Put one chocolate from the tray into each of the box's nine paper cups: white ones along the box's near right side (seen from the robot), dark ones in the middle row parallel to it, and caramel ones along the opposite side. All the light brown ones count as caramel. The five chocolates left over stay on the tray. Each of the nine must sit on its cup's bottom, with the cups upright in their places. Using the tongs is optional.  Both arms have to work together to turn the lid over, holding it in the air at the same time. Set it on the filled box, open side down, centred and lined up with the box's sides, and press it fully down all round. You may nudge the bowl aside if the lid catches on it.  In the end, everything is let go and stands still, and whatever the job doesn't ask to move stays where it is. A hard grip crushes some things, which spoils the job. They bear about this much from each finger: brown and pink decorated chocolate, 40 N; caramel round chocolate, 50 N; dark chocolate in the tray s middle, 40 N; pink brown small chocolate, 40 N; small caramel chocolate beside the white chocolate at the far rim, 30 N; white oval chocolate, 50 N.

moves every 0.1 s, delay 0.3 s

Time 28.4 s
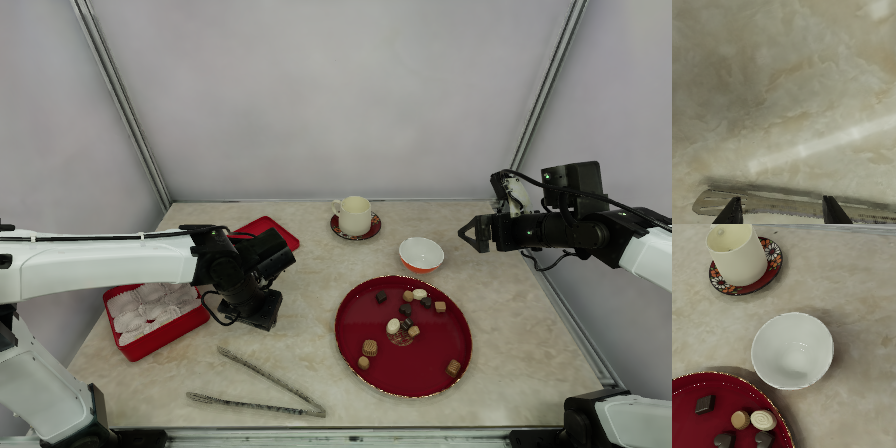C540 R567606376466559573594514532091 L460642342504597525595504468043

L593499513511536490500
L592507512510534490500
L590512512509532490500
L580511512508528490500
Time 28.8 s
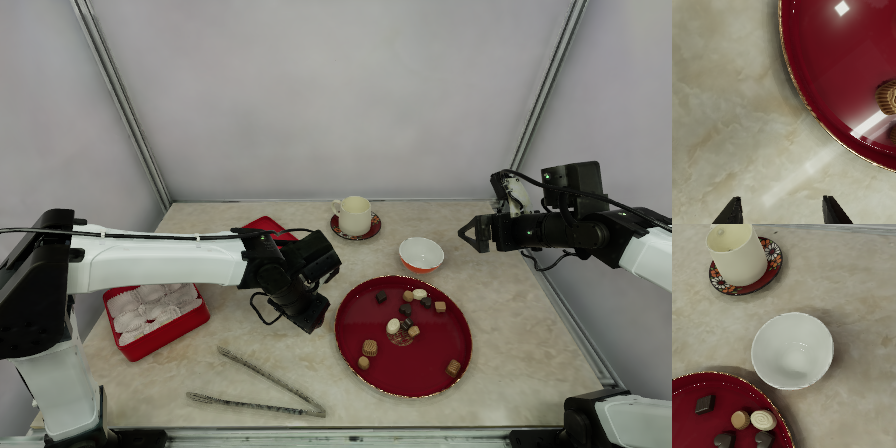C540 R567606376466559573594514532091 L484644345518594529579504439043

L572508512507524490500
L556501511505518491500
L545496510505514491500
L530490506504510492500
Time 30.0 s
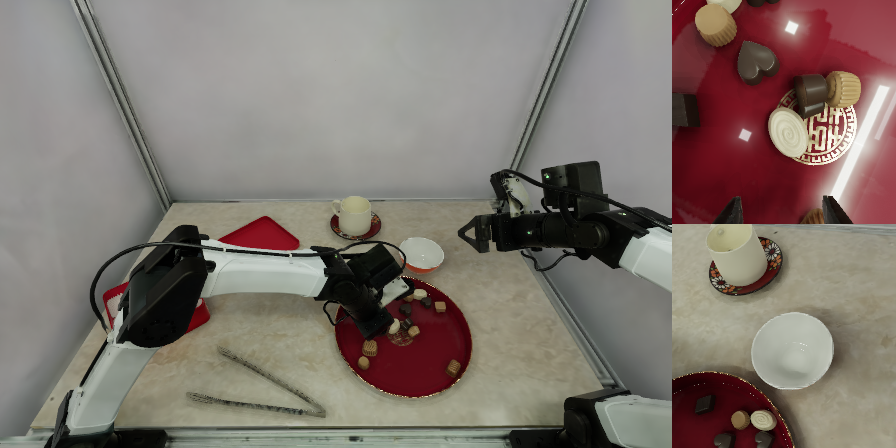C540 R567606376466559573594514532091 L517656350537590524547504412043

hold
hold
hold
L503506501
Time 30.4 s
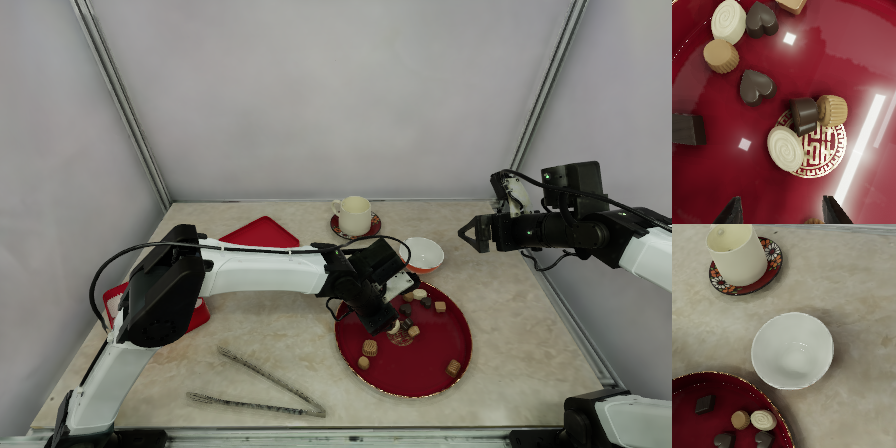C540 R567606376466559573594514532091 L520654351541588525546504411043

L506511503500501500500
L509518504
L509523505
L509522505
L509518505
L508511505501501499500
L507507504
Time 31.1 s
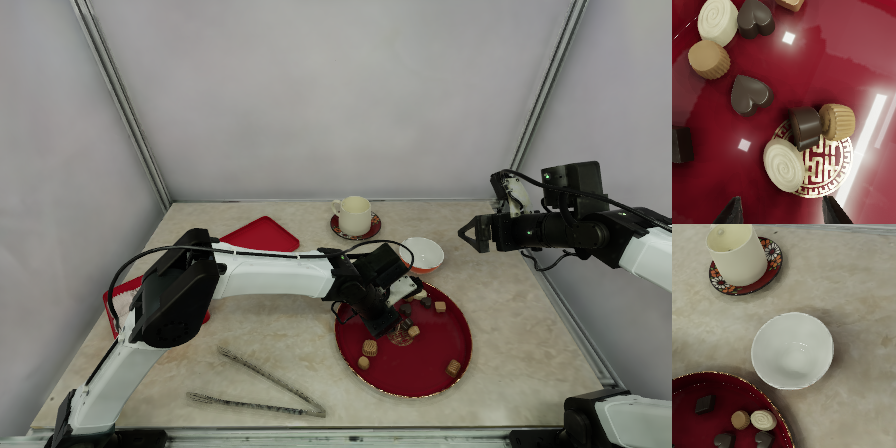C540 R567606376466559573594514532091 L522659352540588524545504411043

L505504503
L504503503
L502503502
L501502502
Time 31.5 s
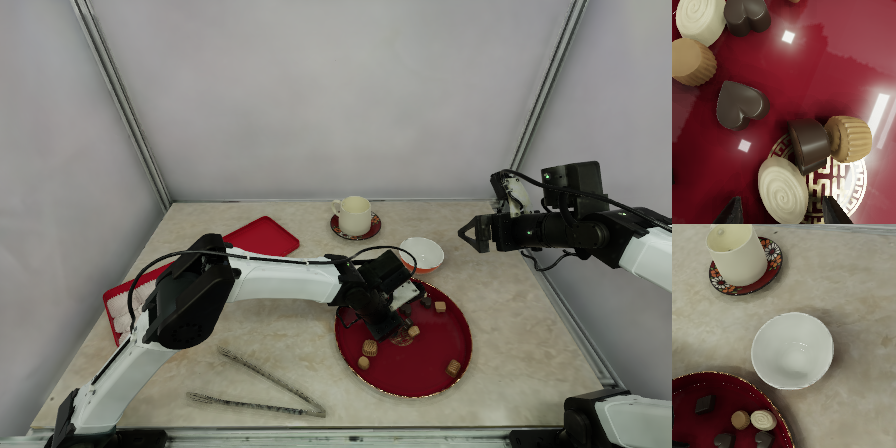C540 R567606376466559573594514532091 L524663353541588524544504410043

L500502501
L500502501
L500502501500500500495
L500502501500500500495
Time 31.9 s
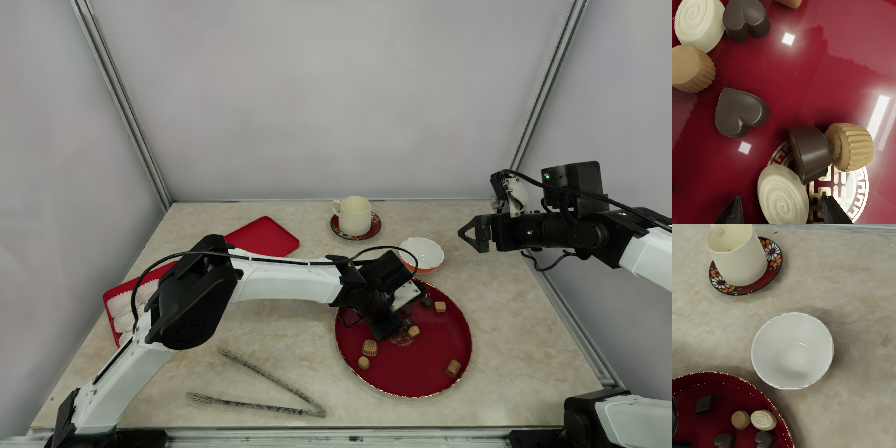C540 R567606376466559573594514532091 L525663353541588524544504410043

L500502501499500500494
L500501501499500500494
L500500501500500500494
L499500501500499500494
L498500501500499501494
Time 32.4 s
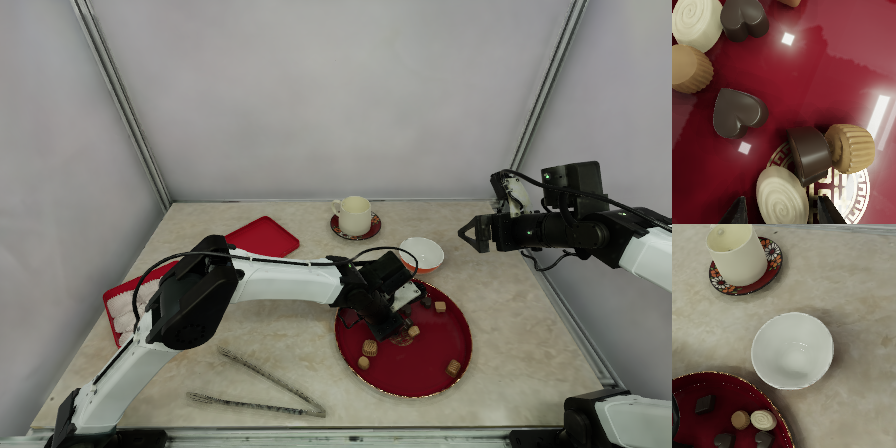C540 R567606376466559573594514532091 L525664353541588524544504410036

L498500501500499501494
L498500501500499501494
L498500501500499501495
L498500501500499501495
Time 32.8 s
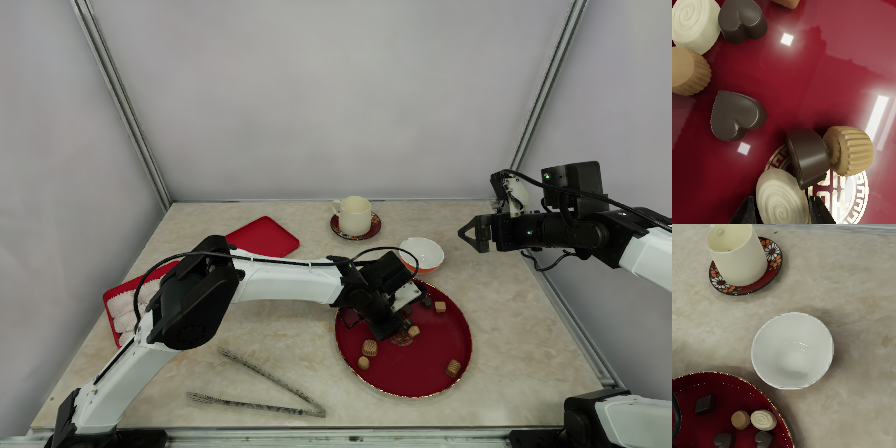C540 R567606376466559573594514532091 L526664353542588524544503410029

L498489500500500501507
L497478499
L494461498
L491447497
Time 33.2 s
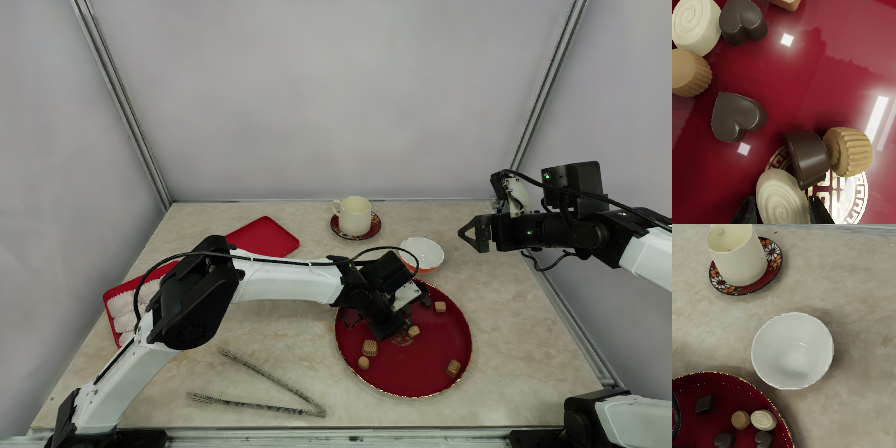C540 R567606376466559573594514532091 L526664353542588524544503410028

L484436496
L478426495
L469426498501501497500
L462434501502502497500
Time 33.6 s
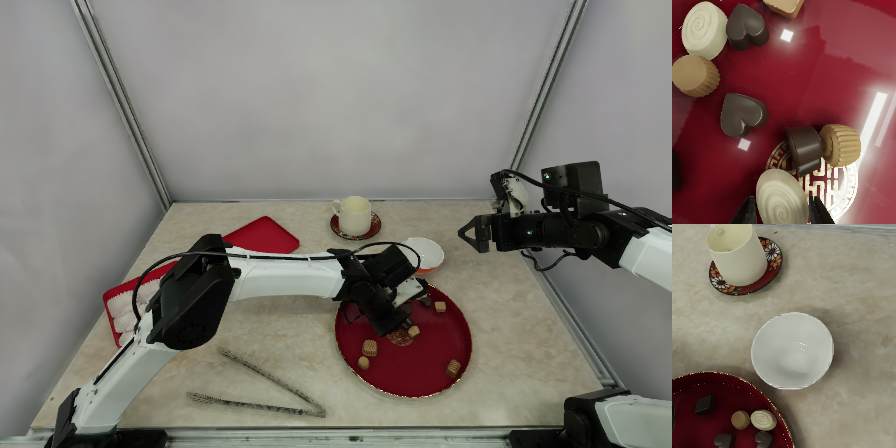C540 R567606376466559573594514532091 L525659353539589522544503410028

L445454504501503498500
L430475503500505501500
L419490502499506502500
L419490504500508499500
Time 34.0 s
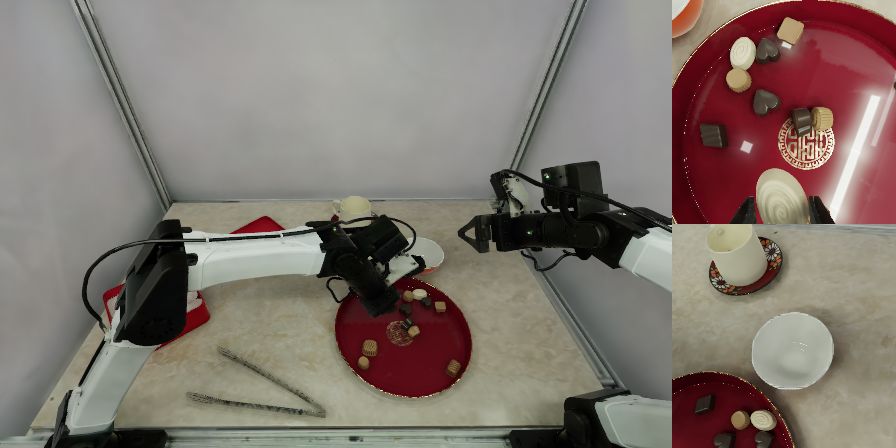C540 R567606376466559573594514532091 L519641353542587524543504410028

L422487504502510496500
L424485505503511494500
L426486503503512494500
L426490502503512495500
